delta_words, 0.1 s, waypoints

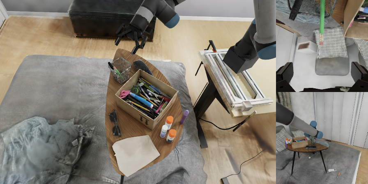R -63 547 624, -53 53 -67, 82 10 -57, 85. Camera 783, 0 82 57, 100 0 0

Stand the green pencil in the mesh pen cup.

done
